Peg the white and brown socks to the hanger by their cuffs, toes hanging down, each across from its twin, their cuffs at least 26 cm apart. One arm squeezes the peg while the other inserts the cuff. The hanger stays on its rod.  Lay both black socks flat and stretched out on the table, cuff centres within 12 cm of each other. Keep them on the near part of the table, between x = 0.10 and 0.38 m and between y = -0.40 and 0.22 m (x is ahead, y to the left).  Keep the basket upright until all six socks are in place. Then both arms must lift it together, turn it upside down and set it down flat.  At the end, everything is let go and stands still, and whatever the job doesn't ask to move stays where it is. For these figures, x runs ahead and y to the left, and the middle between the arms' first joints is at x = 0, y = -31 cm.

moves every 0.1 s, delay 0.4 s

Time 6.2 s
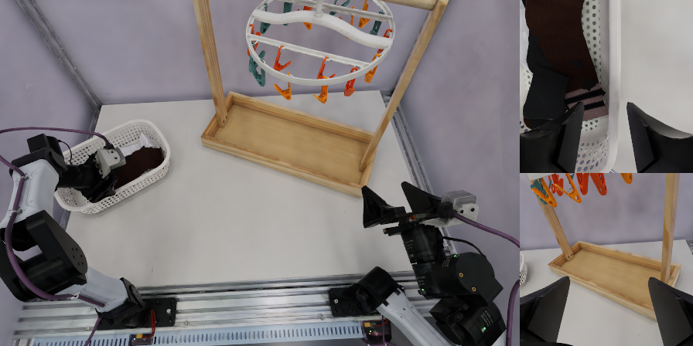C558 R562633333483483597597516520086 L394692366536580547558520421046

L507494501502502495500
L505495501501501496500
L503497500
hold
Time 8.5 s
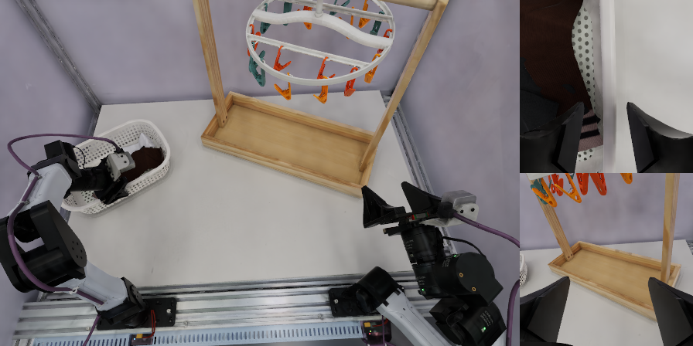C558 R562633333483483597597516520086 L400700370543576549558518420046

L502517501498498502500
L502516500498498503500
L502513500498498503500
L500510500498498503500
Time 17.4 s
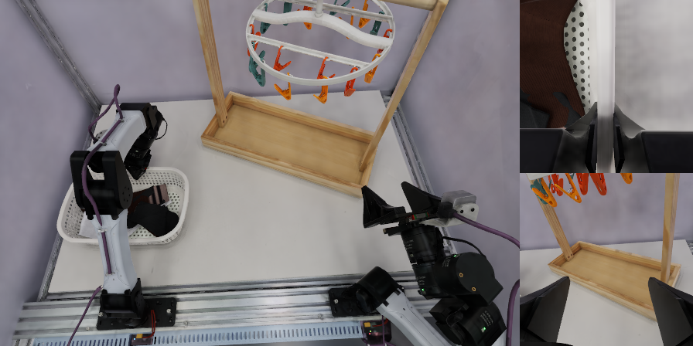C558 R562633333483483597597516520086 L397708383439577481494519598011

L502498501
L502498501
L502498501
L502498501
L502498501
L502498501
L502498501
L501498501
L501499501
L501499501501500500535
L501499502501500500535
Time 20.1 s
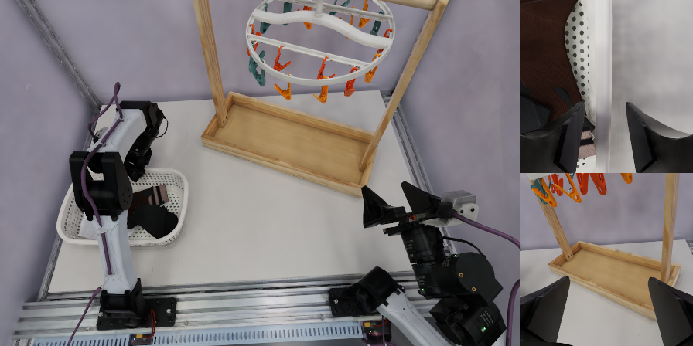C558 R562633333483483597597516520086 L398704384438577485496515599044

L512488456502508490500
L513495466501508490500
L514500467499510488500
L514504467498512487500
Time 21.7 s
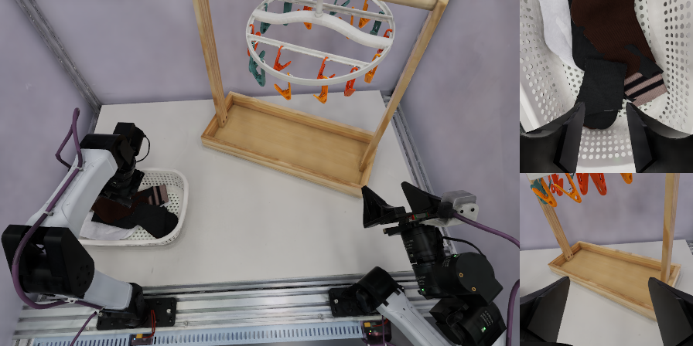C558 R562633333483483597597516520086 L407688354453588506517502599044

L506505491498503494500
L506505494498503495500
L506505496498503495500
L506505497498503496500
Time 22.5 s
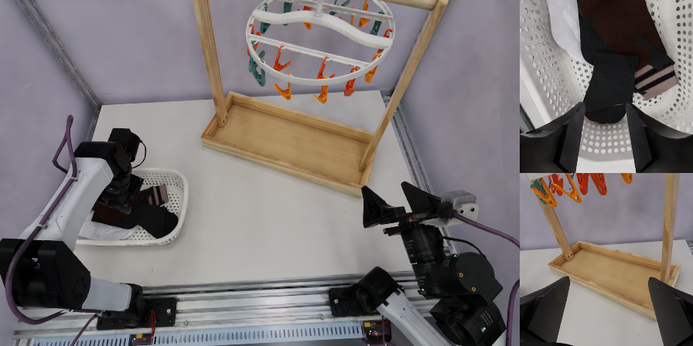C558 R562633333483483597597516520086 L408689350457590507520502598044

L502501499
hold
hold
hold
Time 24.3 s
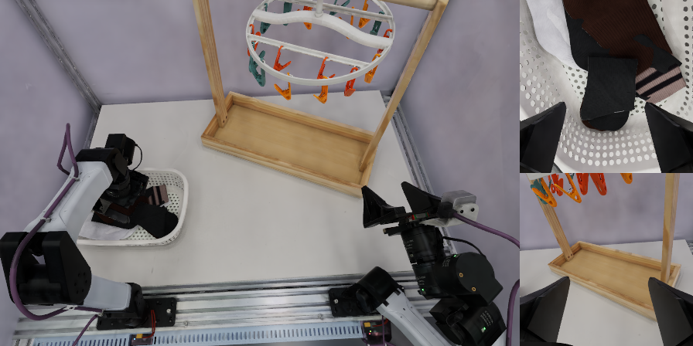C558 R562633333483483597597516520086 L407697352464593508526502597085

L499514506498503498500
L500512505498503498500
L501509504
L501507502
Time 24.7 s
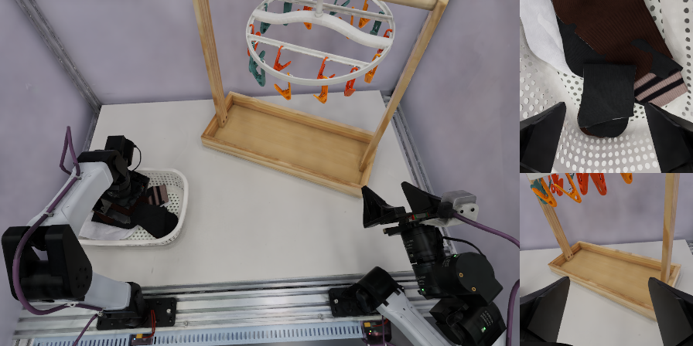C558 R562633333483483597597516520086 L406701353466594508528502596085

L501506501
L501506501
L501505500
L501503500
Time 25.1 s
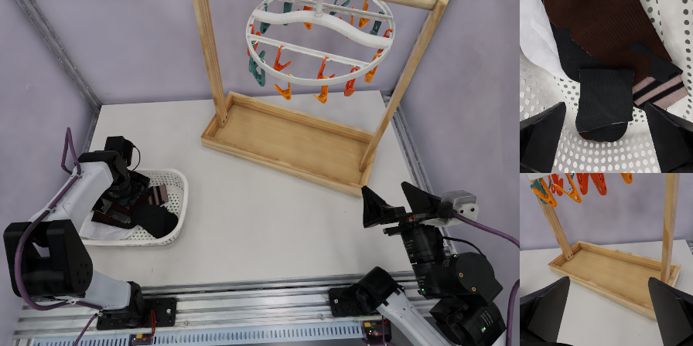C558 R562633333483483597597516520086 L406703354467594509530502595085

hold
hold
hold
L500504500503499500500
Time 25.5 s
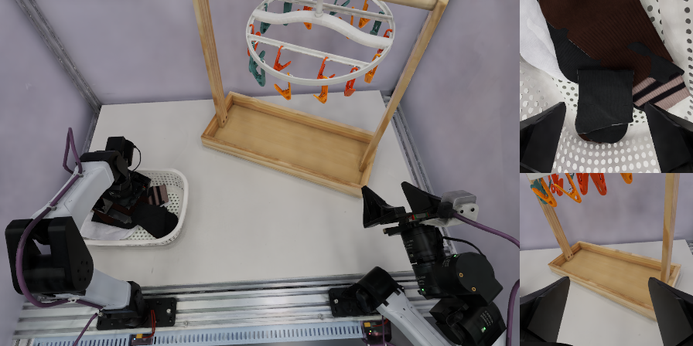C558 R562633333483483597597516520086 L406704354468594508531503595085

L500508499505499500500
L500510499507499500500
L501505502510499500500
L501500507512499500500
L501500508513499499500
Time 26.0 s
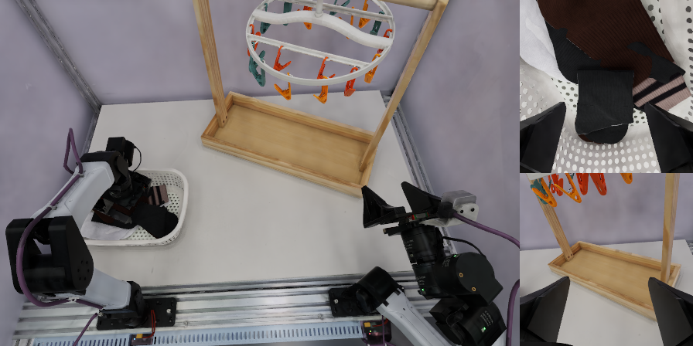C558 R562633333483483597597516520086 L406705354468594507531503595085

L501500508512499499500
L501499507509499499500
L500495508507499500500
L500494508506499500500
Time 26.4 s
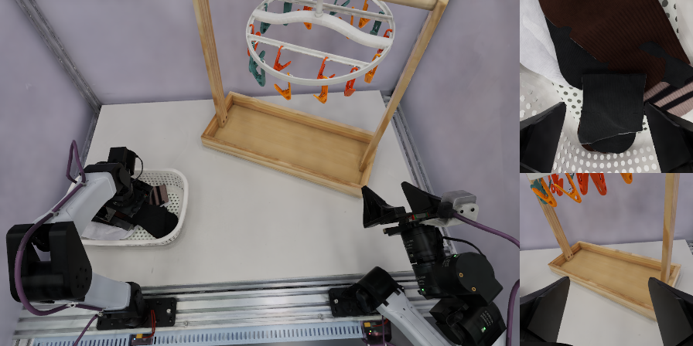C558 R562633333483483597597516520086 L406709352468594510531500595085

L500494506505499500500
L500494505504499500500
L500494504503499500500
L500494503503499500500
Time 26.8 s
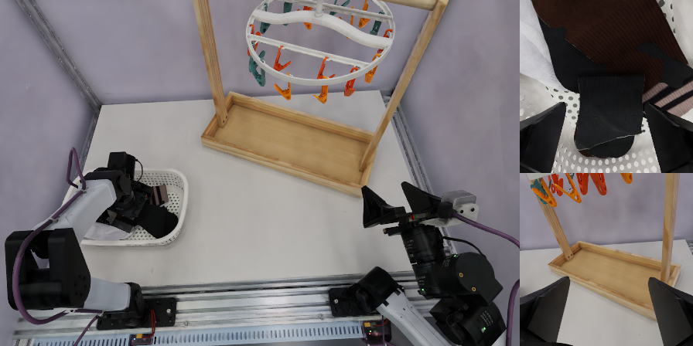C558 R562633333483483597597516520086 L406711352468593516531494595085

L499496503
L499497502
L500499502
hold
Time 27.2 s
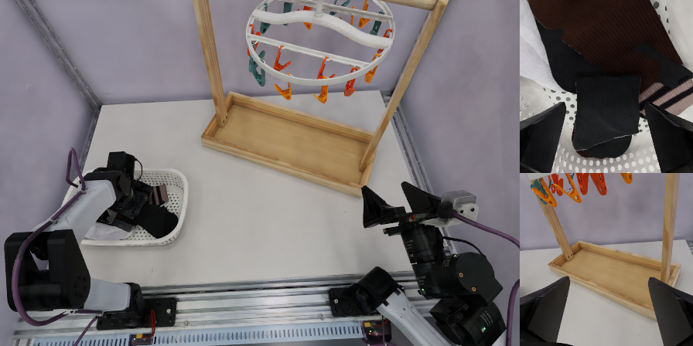C558 R562633333483483597597516520086 L406710353468593518531493595085

L499502501
L499504501
L499508502
L499511501
L499513499
L498515498
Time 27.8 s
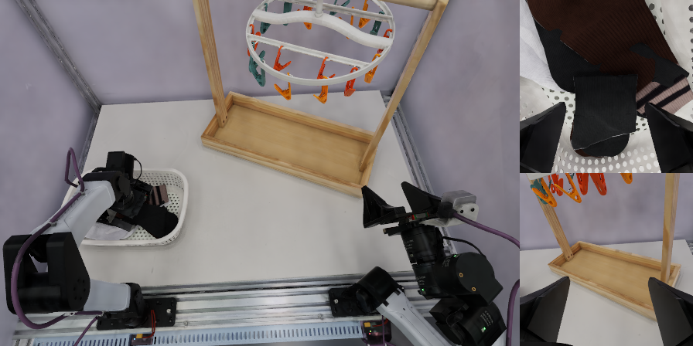C558 R562633333483483597597516520086 L406709353468593520531491595085

L498516498
L498516499
L499513499
L500510499
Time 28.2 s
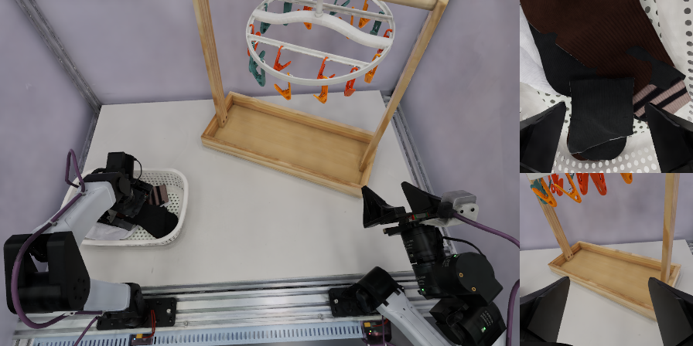C558 R562633333483483597597516520086 L406710354468592521530489595085

L500508498
L500507496
L500507496
L500507495497500500500
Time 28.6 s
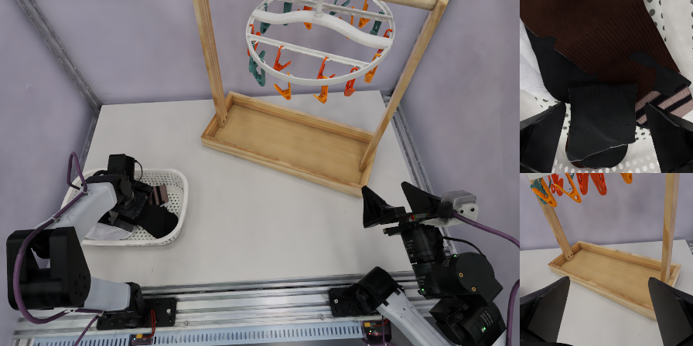C558 R562633333483483597597516520086 L405713355468592521530489595085

L500507496
L500505496
L500505497
L500505497498500500495
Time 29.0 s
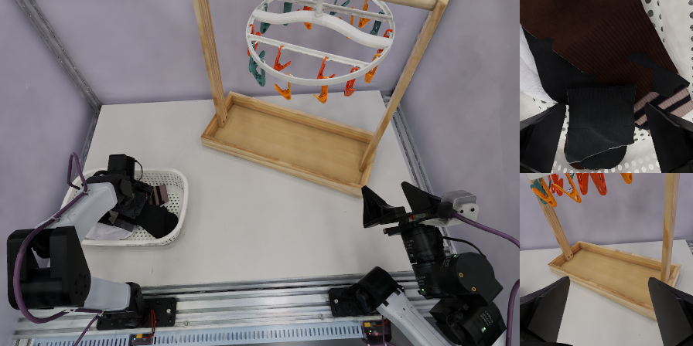C558 R562633333483483597597516520086 L405713355468592521530488595085

L500504497498500500495
L500504497498500500495
L501504498499500500492
L501504498499500500495
L501503499499500499492
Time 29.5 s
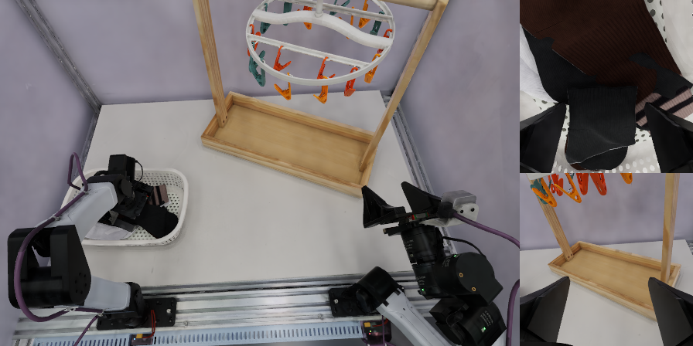C558 R562633333483483597597516520086 L405714355468592520530489595083

L502503501500500499492
L502503501500500499495
L502503501500500499492
L502503501500500499495
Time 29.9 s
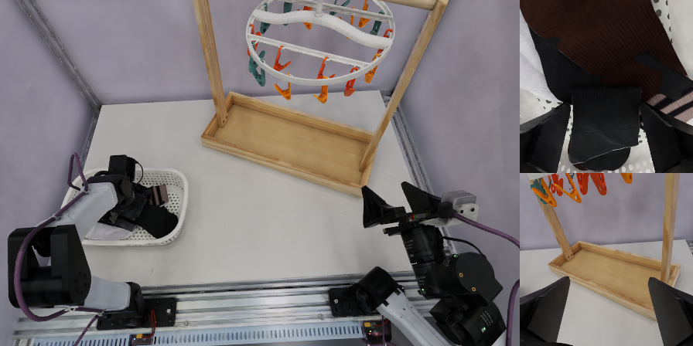C558 R562633333483483597597516520086 L405714354467592519530491595075

L502503501500501499495
L502503501500500499506
L502503501
L502503501
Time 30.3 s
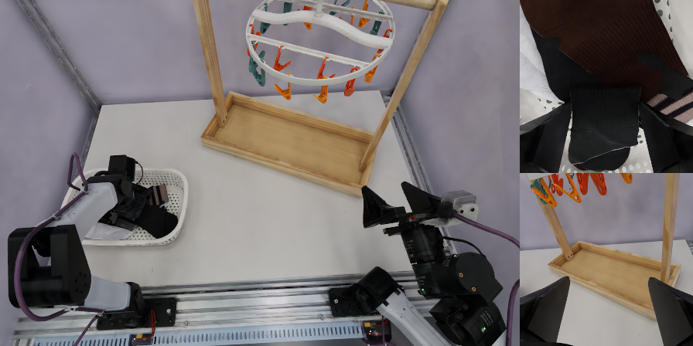C558 R562633333483483597597516520086 L405714354467592519529491595073

L502503501
L502503502
L502503501
L502502502
L502503501
L501497501
L501492501
L501480501
L500468501
L500452502
L500439503502500500500
L501430500503500501500
L502428495501501501500
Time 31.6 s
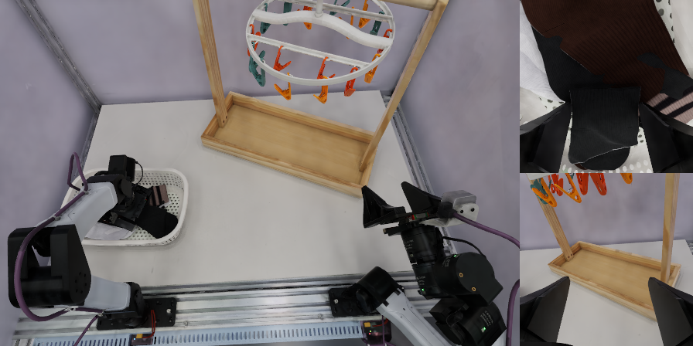C558 R562633333483483597597516520086 L405714353467593518529492595073

L505430490501504503500
L506431486500506505500
L511434483502510509500
L512435481503513513500
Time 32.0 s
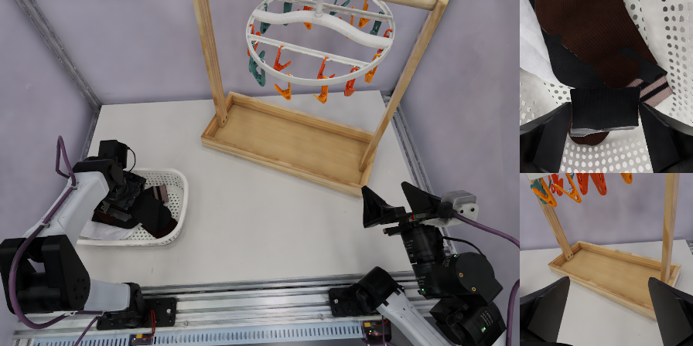C558 R562633333483483597597516520086 L405699356467592520529490595073

L513437479505516516500
L512437479506517518500
L511439479507518518500
L511441479508518519500
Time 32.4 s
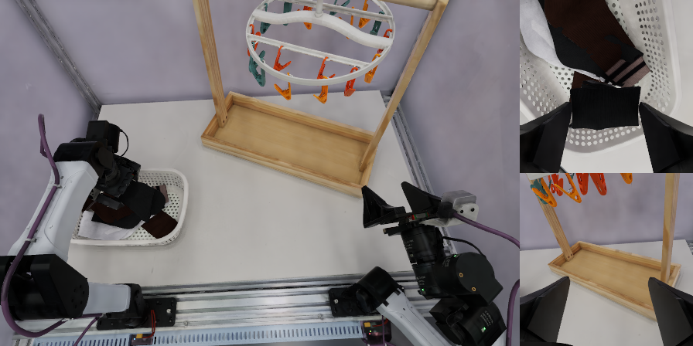C558 R562633333483483597597516520086 L408680356466591525534487593073

L512447478508519518500
L514451477507519517500
L517456476508520515500
L519460476508520514500
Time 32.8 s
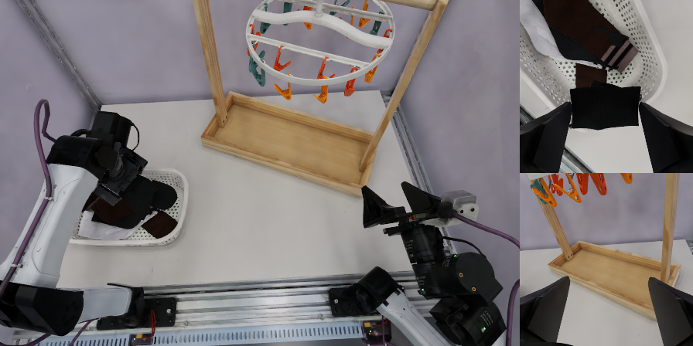C558 R562633333483483597597516520086 L416665353461584537552487584073

L522467474510520511500
L523471474511520509500
L525476474512520506500
L526480475512519504500
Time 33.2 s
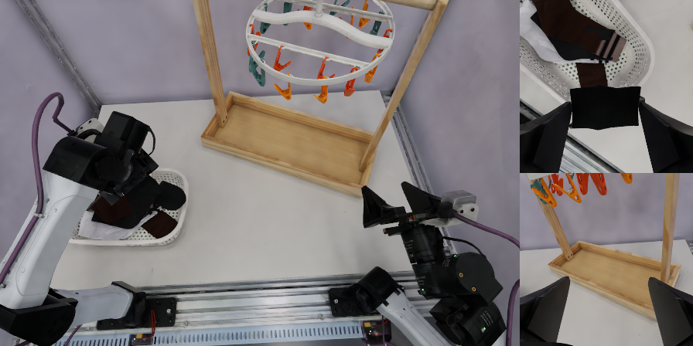C558 R562633333483483597597516520086 L425653349461577550571490570073

L516485483510512502500
L517490484507511502500
L520493484506512502500
L518493485506511501500
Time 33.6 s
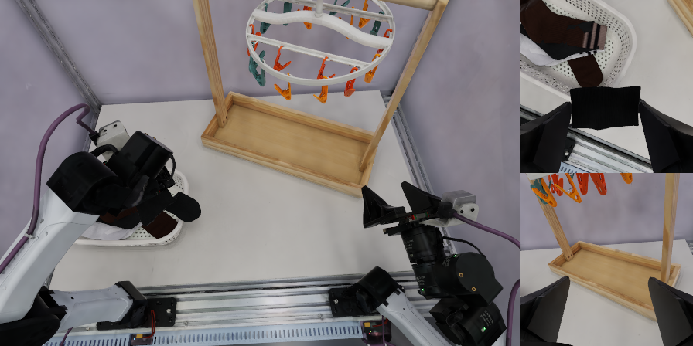C558 R562633333483483597597516520086 L438648342471571564587492548073

L523495483505513501500
L524495484504514502500
L520494487504512502500
L524494485502514503500
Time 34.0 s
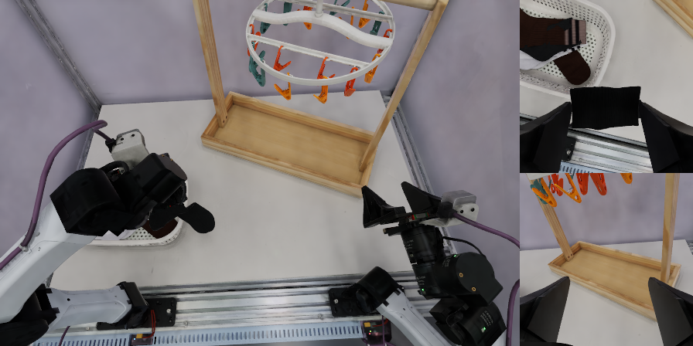C558 R562633333483483597597516520086 L447646336483568571594490532073

L527493485501515503500
L524492487502513502500
L527492483500516503500
L529493481499518504500
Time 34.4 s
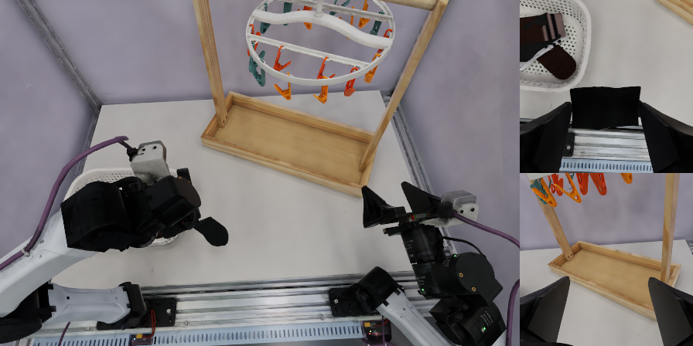C558 R562633333483483597597516520086 L456647330494568573598491516073

L523490484499515502500
L524498484499515502500
L523506484498515503500
L523515484499514501500
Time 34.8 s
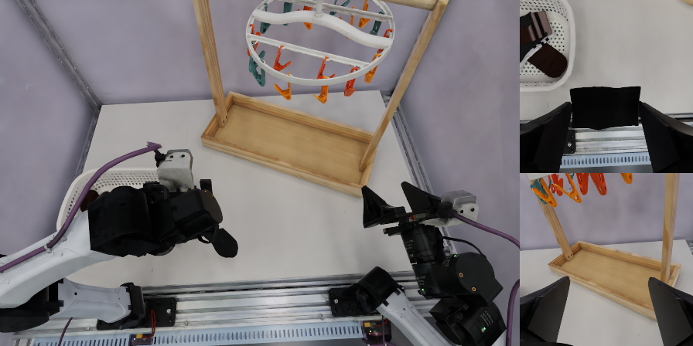C558 R562633333483483597597516520086 L465649327500569572600497503073

L520522487500512501500
L515523491500509499500
L512515494501507497500
L510508495501505494500
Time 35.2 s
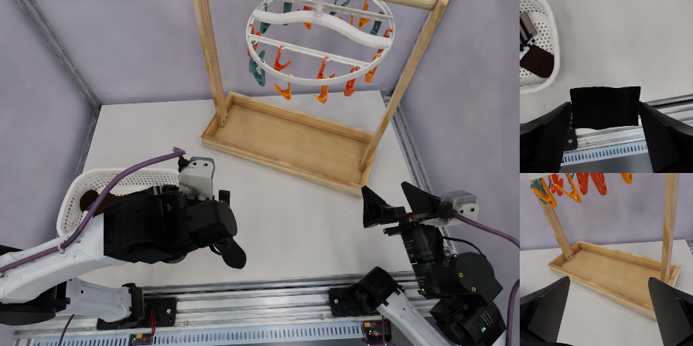C558 R562633333483483597597516520086 L473651322507571570599501489073

L508503496502505494500
L507502496502504494500
L506500496501504495500
L506499497501503496500
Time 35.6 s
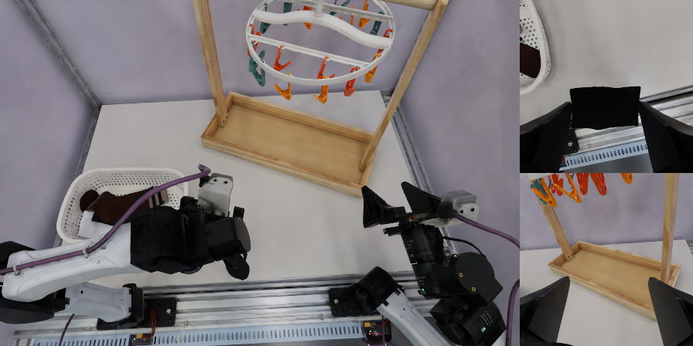C558 R562633333483483597597516520086 L477661320508573568598506482073

L505499497501503496500
L504500497501503496500
L503500496501503497500
L503495496501503496500
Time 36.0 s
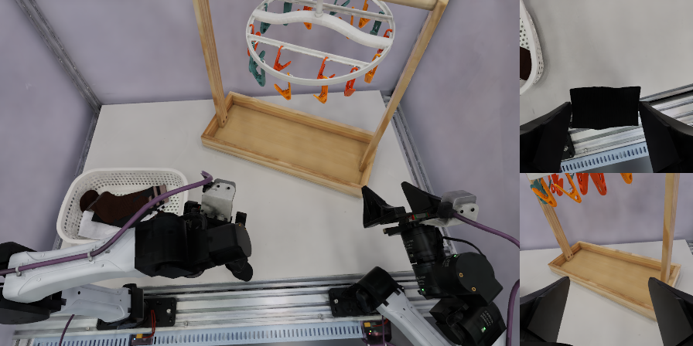C558 R562633333483483597597516520086 L478665319510573568598504481072

L503492497502503496500
L502491497502503496500
L501491497501503497500
L500491498501503497500
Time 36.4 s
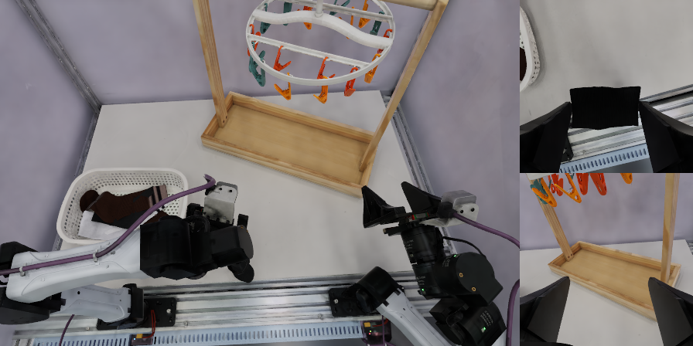C558 R562633333483483597597516520086 L479668319510573568598504480072

L500491498501502497500
L500491498501502497500
L501494498
L501496500
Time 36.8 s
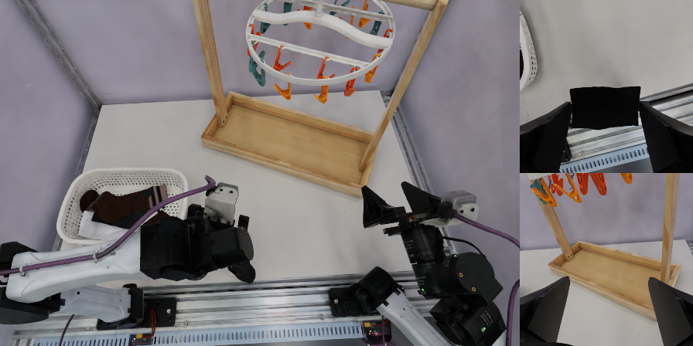C558 R562633333483483597597516520086 L479668319511573568598504480072

L502498500
L502498501
L502498501
L502498501
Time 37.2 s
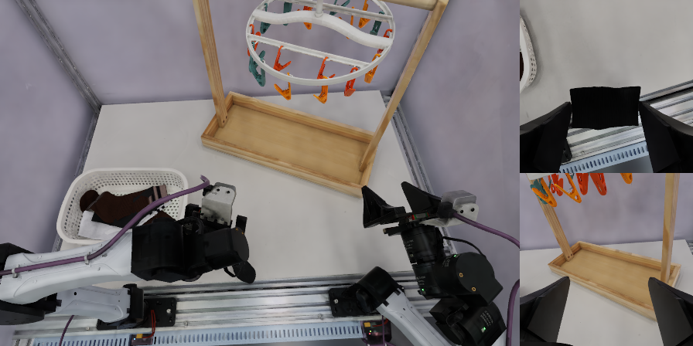C558 R562633333483483597597516520086 L479666318514572568598502478072

L502498501
hold
hold
hold
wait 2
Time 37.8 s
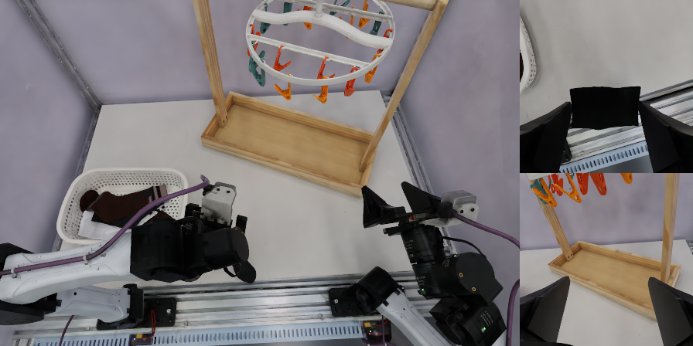C558 R562633333483483597597516520086 L479665318515572568597501478072

hold
hold
L499507500
L499515500
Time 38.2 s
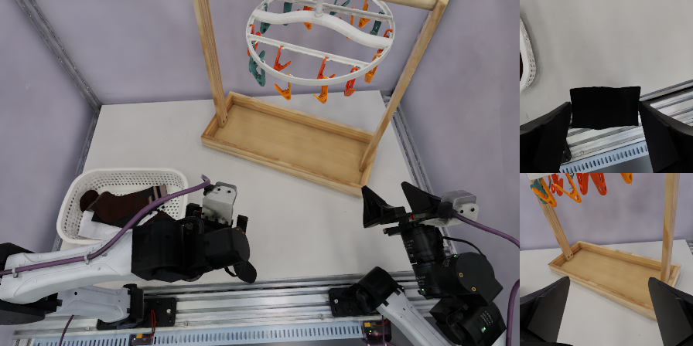C558 R562633333483483597597516520086 L480665318515572568597501478072

L500527504
L499537509498500502500
L504535520495500502500
L509529530492500501500
L514526536490501501500
L516530535489504503500
L517532532488505503500
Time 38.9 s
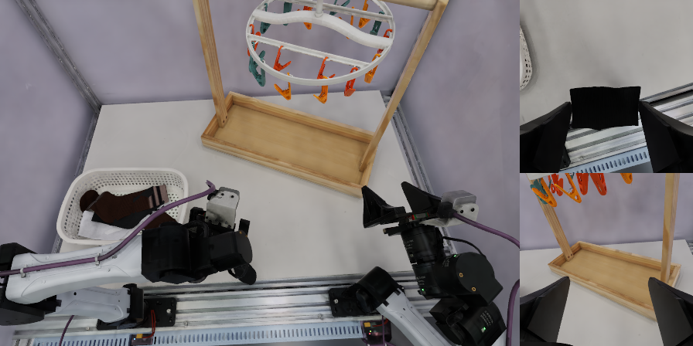C558 R562633333483483597597516520086 L480673320513572568597503478072

L517530531489506502500
L518528530489505500500
L519526531490505499500
L519527531490505499500
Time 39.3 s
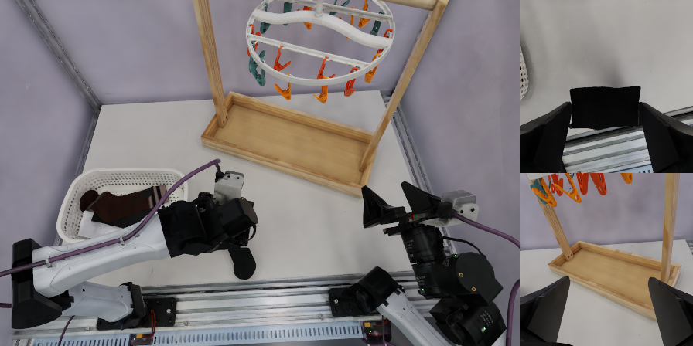C558 R562633333483483597597516520086 L481679331509577563598503482072

L519529530490504499500
L517530529491504499500
L516532528491504499500
L515532528491503499500
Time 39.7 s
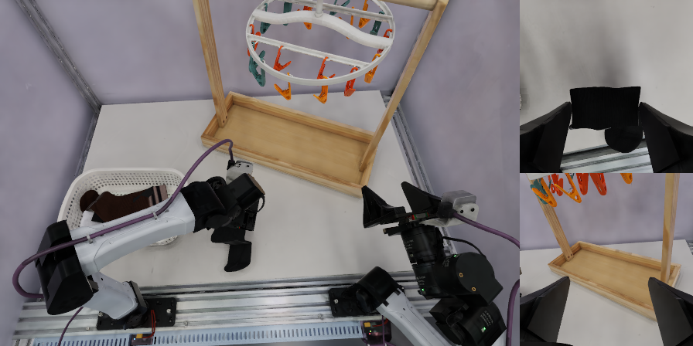C558 R562633333483483597597516520086 L483689341506584554598506481072

L515532528491503499500
L515531527491503499500
L513529524492503499500
L510520517494502498500
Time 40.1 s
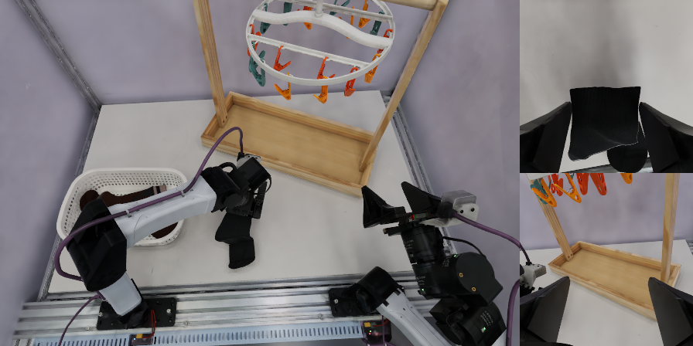C558 R562633333483483597597516520086 L487701353504589545598506480072

L508516514494502498500
L507512511495502498500
L507511512495502498500
L504511507495501499500
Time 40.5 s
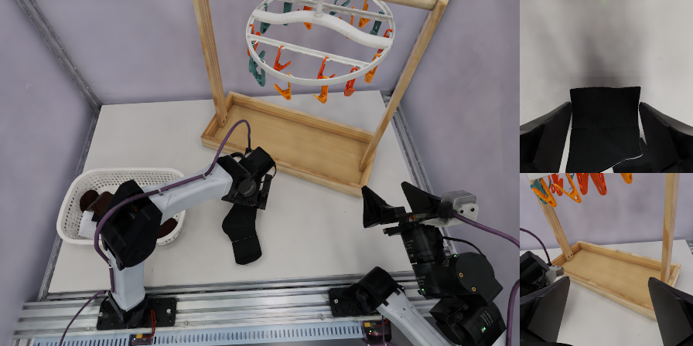C558 R562633333483483597597516520086 L490712362503592538598506479072

L502510505495501500500
L502508504495501500500
L501507503495501500500
L499508502495500500500
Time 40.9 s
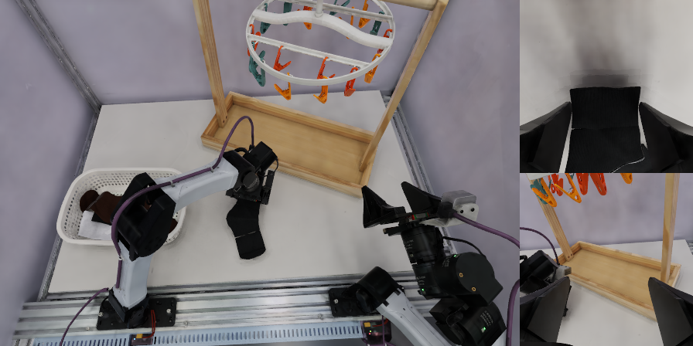C558 R562633333483483597597516520086 L492715367504593535597505478072

L498509501494500501500
L498509501494500501500
L498506499495501501500
L496505496495501501500
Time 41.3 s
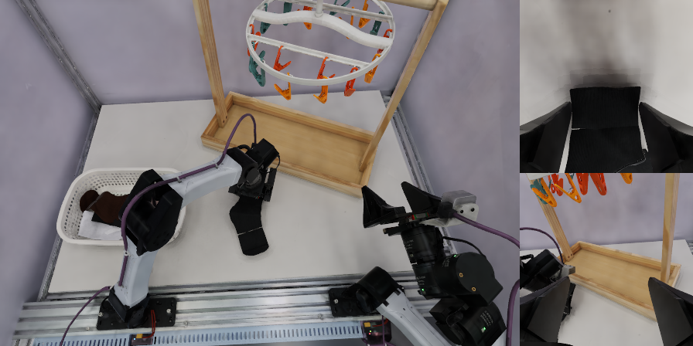C558 R562633333483483597597516520086 L494717370504594535597504477072

L495503494496501501500
L496502495496501500500
L496502495496500500500
L496502495496500500500
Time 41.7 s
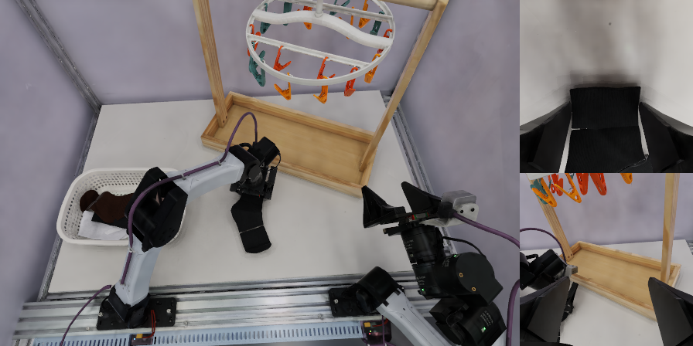C558 R562633333483483597597516520086 L494719372504594533597504478072

L496502495497500500500
L498501496
L499501497
L499501497
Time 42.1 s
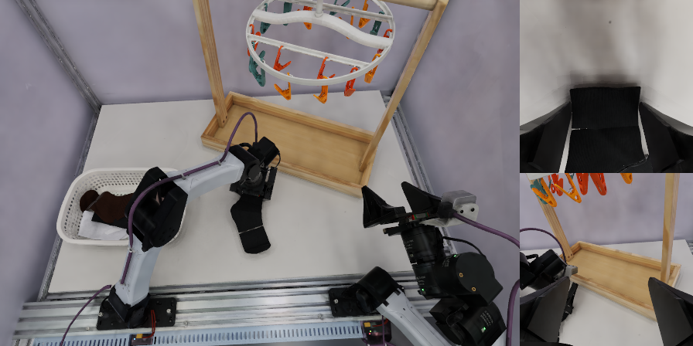C558 R562633333483483597597516520086 L494719372504595532597504477072

L499501498
hold
hold
hold
